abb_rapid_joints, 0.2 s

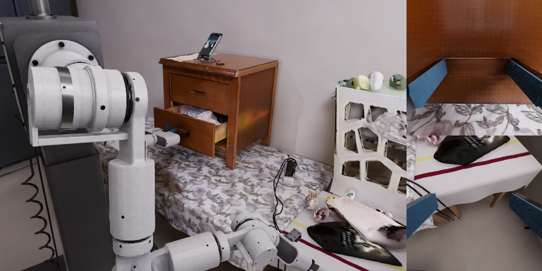R joints -100 77 102 -97 24 44 -14, 509 -431 93, 73 -2 -69, 0 -100 2, 94. L joints -90 -82 141 -68 87 65 -117, 566 382 184, 94 31 -15, 31 -95 0, 79. Torso joints 85. Base. Head 23 46. Camera -101 -846 778, 50 77 -40, 84 -55 0
T_ROB_R: MoveAbsJ [-99.7,76.7,102.0,-96.9,24.0,44.1,-14.3], vmax, fine, tool0;
T_ROB_R: g_MoveTo 94.0;
T_ROB_L: MoveAbsJ [-90.3,-81.8,141.1,-68.0,87.4,65.3,-117.0], vmax, fine, tool0;
T_ROB_L: g_MoveTo 79.5;
Set_torso [85.0];
Set_base [0.0,0.0,0.0];
Set_head [22.8,45.7];

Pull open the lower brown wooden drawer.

T_ROB_L: MoveAbsJ [-88.8,-81.6,141.5,-69.7,87.9,66.4,-116.3], vmax, fine, tool0;
T_ROB_L: g_MoveTo 93.7;
Set_base [-0.1,0.0,0.0];
